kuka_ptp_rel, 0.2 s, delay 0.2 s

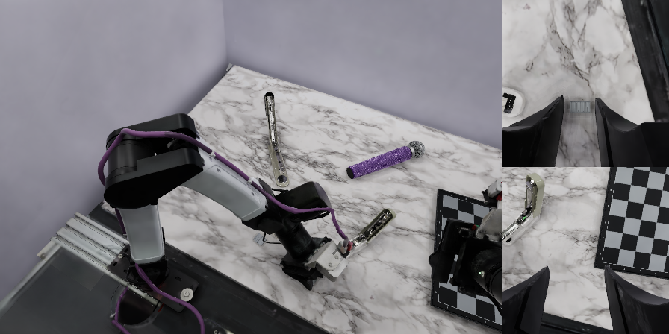R joints 25 50 49 -42 8 7, 234 -209 195, 71 20 -68, 27 -96 0, 59. L joints -49 99 41 2 41 42, 161 -14 22, -21 -75 -62, -97 25 2, 34. Camera -111 -6 726, 54 29 -79, 47 -88 -1

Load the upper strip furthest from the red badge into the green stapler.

R: GRIP(60.3)
L: PTP_REL {A1 0.16, A2 -0.14, A3 -0.36, A4 -0.11, A5 -0.41, A6 -0.11}
L: GRIP(34.4)
